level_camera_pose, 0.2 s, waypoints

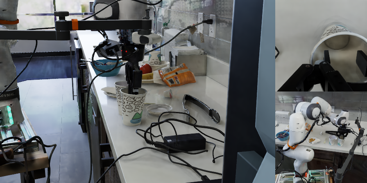R -17 322 1139, -1 100 -1, -23 1 97, 47. Camera 424, 0 26 96, 100 1 0
R496580535499600499477501597047

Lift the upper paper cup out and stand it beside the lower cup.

R496580536500600500476500597047
